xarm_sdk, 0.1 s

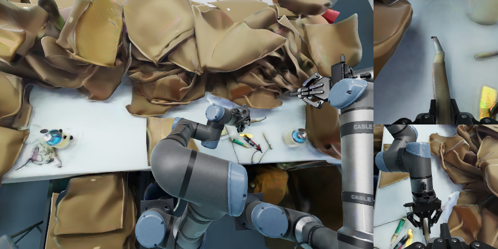R 448 -329 392, 19 61 -77, 98 -13 14, 0. L 454 -257 48, 6 -68 -73, -100 -9 0, 20. Camera 173 106 988, 29 -5 -96, -6 -100 3
right.set_servo_cartesian([447.6, -328.9, 392.1, 169.9, -38.5, 89.0])
right.set_gripper_position(0)
left.set_servo_cartesian([454.0, -257.3, 47.9, 179.8, -43.0, -84.9])
left.set_gripper_position(199)

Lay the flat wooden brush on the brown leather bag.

right.set_servo_cartesian([447.6, -328.7, 391.9, 169.8, -38.6, 89.0])
left.set_servo_cartesian([453.4, -256.8, 50.7, 180.2, -43.1, -85.4])
left.set_gripper_position(0)
